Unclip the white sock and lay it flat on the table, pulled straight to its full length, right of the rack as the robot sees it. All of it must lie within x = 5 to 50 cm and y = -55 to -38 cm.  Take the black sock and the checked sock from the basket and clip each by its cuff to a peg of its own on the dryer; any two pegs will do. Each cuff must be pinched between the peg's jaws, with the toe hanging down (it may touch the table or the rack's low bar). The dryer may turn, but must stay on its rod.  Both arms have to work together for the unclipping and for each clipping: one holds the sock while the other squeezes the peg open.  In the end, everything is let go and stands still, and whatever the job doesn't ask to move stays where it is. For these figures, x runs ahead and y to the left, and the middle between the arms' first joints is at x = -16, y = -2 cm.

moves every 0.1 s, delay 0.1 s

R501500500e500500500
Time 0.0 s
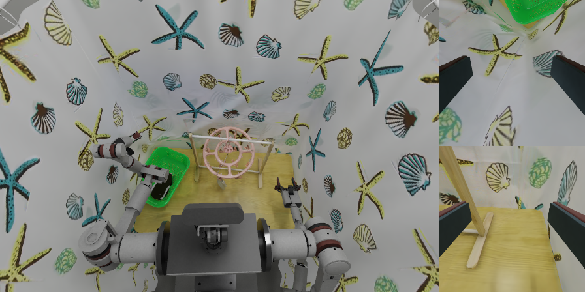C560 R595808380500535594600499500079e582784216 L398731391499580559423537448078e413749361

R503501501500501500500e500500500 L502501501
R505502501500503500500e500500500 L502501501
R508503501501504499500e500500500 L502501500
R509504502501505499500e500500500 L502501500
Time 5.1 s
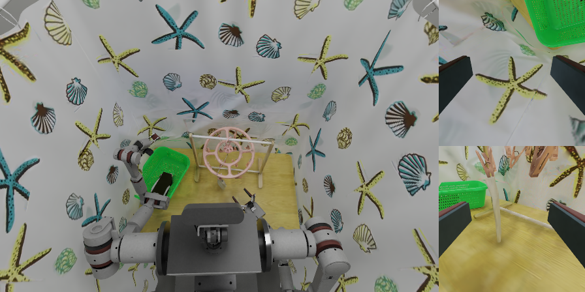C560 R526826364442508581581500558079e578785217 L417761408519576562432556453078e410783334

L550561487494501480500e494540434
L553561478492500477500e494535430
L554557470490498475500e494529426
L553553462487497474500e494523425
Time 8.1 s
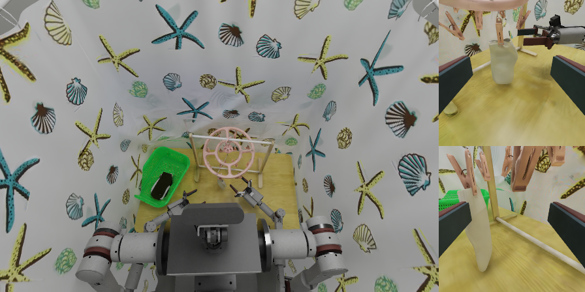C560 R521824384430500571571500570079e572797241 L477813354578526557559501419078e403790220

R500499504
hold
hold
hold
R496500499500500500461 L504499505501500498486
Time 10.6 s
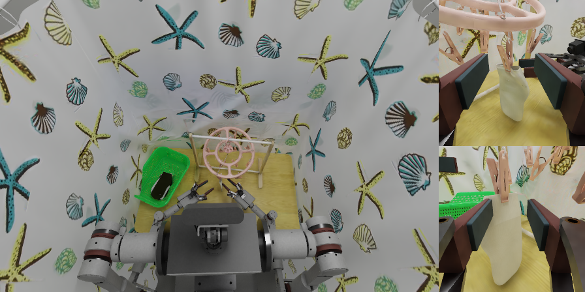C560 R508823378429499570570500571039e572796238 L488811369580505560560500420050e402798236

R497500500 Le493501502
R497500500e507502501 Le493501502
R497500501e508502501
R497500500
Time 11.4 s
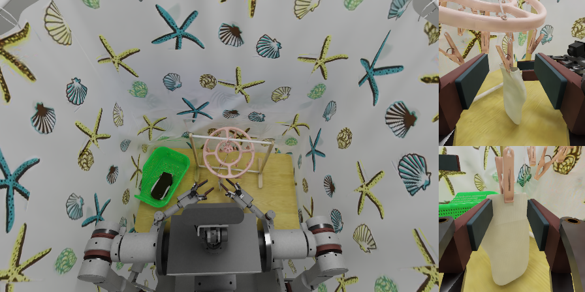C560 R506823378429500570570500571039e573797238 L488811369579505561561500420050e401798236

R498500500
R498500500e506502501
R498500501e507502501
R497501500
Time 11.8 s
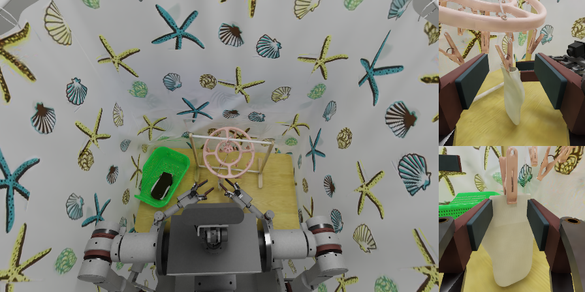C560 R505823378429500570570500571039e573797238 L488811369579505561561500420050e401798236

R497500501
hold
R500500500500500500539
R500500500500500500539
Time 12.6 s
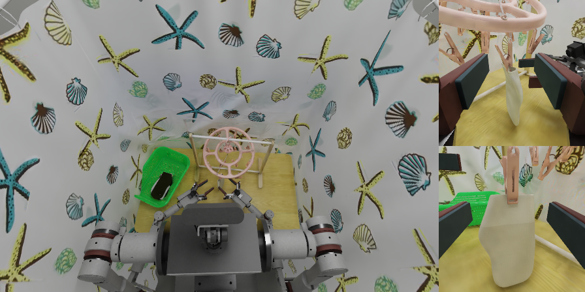C560 R504823378429500570570500571077e574797239 L488811369579505561561500420050e401798236

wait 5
R497500502498498501500
R495499505497497502500
R495499506498497502500
R496500505499497501500
R496500505499497501500
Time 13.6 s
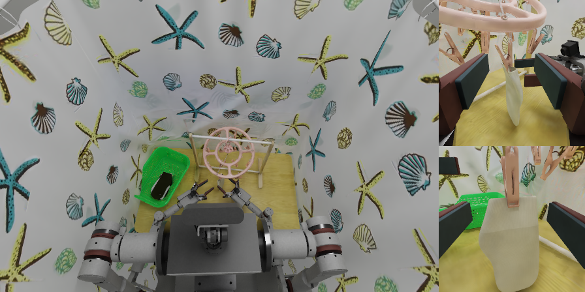C560 R502823380426500568568505574077e575798242 L488811369579505561561500420050e401798236

R497499504498497502500
R498499503
R498500503499499501500
R497500503499498501500
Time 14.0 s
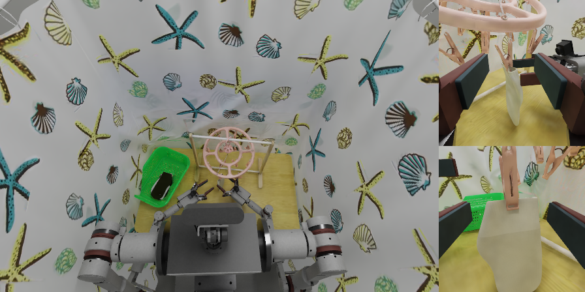C560 R501823382424500565565508576077e576800245 L488811369579505561561500420050e401798236

R497499503499498501500
R497499504499498501500
R497500503499498501500
R497500503499498501500
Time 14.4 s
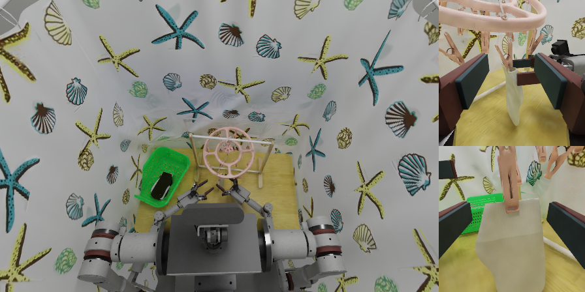C560 R499823383422500563562510578077e577801248 L488811369579505561561500420050e401798236

R497500503498498501500
R498499504
R497499503499498501500
R497500503499498502500
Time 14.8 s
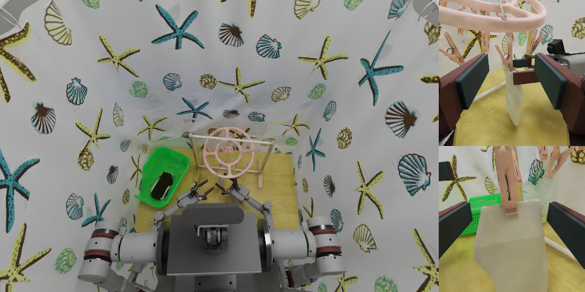C560 R498823384421500561560513579077e578802251 L488811369579505561561500420050e401798236

R499500503
R500500501500500500495
R499499500500500500495
R500500500500500500493
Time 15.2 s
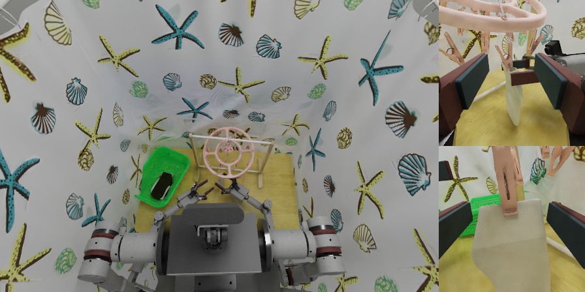C560 R498823384420500560559514579076e578802252 L488811369579505561561500420050e401798236

R500500500500500500493
R500500500500500500493
R500500500500500500493
R500500500500500500493
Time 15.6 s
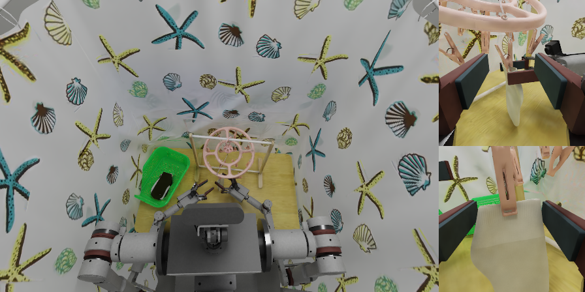C560 R498823384420500560559514579066e578802252 L488811369579505561561500420050e401798236

R500500500500500500493
R500500500500500500495
R500500500500500500495
R500500500500500500506
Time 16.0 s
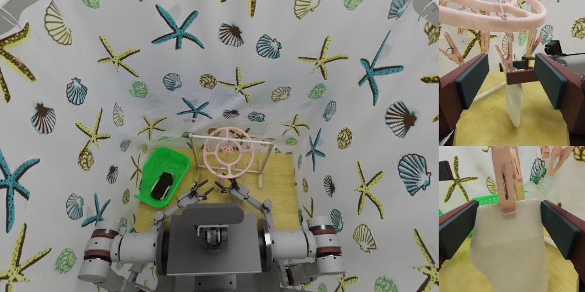C560 R498823384420500560559514579064e578802252 L488811369579505561561500420050e401798236

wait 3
R500500500500502500500 L503500503498500499500
R501500501500505500500 L505501507497500498500
R500499501500505500500 L505500508497499497500
R500500500499505500500 L505500507497499497500
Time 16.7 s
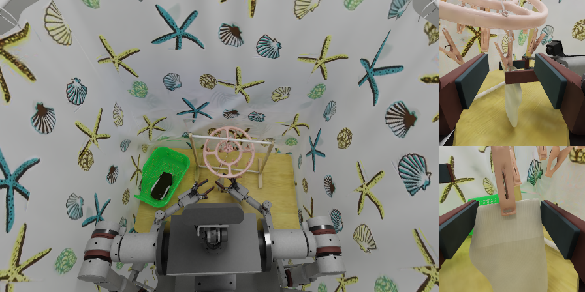C560 R498823385422500563562514577064e576802251 L489811371579505560561496421050e401799238

R500500500500505500500 L505501507
R500500500500504500500 L504500507498500498500
R501501500499503500500 L504500504
R501501500500503500500 L503500504499499499500e495502505
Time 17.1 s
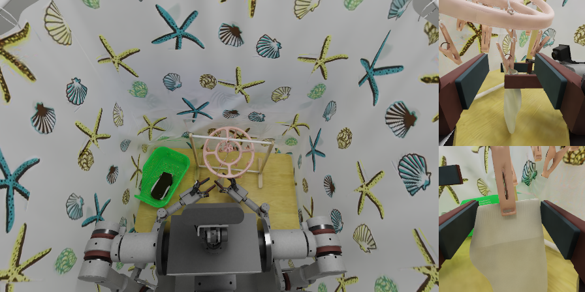C560 R498823386426500568567514573064e572800247 L491812374579504561561491421050e403800240

R500501500500503500500 L503500504499499499500e494502506
R500500500500503500500e502499495 L503501503499500499500
R501500500500503500500e504499496 L503501504498500498500
L502500504
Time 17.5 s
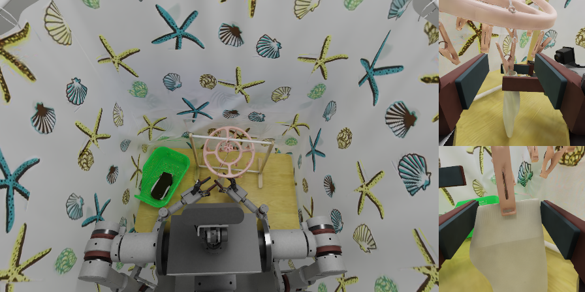C560 R498823386429500571570514570064e572799246 L492812375579504561561489422050e402800242

R500501499500502500500 L502500503
L502500502499500499500
R500501500500502500500 L502500502
L501500503e494501504
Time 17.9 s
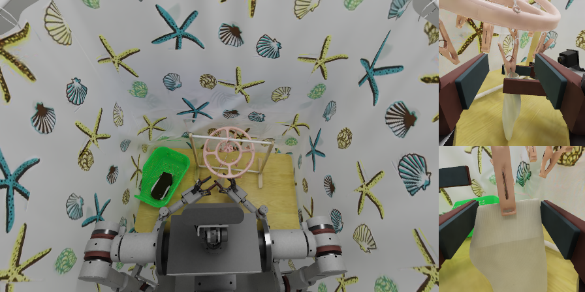C560 R498823386430500572571513569064e572799245 L493812376579504561561487422050e403801243

R500500500499502500500e504500497 L501500503499499499500e494501504
Re505500497 L502500502
R500500499501502500500 L502500501
L501500502
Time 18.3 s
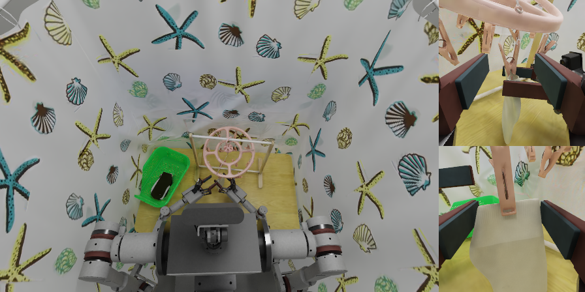C560 R498822386432500573573513567064e572799244 L493812377578503562562485423050e402801245

L501500502499500499500
R500500501500502500500 L502501502
L502501502
R500500500500502500500e506500497 L501500502499500499500
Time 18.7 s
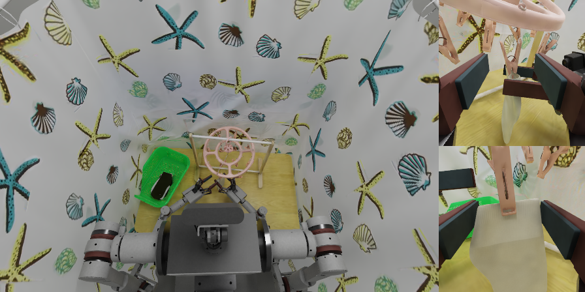C560 R498823386433500574574513566064e571799244 L494812378578504562562484423050e402801245

Re506500497 L501500502e495501504
Le495501504
hold
hold
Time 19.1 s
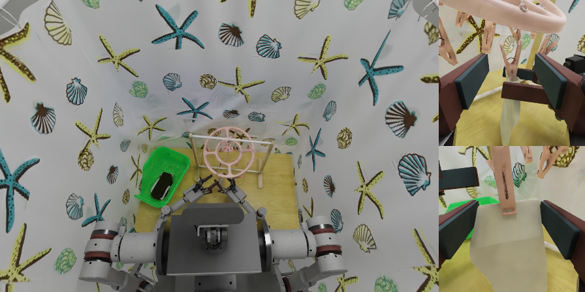C560 R498823386434500575574514565064e572799243 L495812379579503562561483423050e401801246

hold
hold
hold
hold
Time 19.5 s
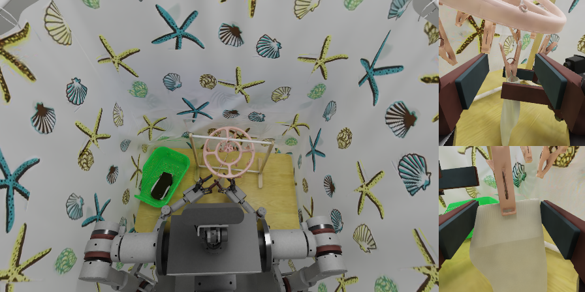C560 R498823386434500575575514565064e572799243 L494812379579503562561483423050e401801247

hold
L503499503
L506498505
L507497506499500499500
L506497505
L505498505
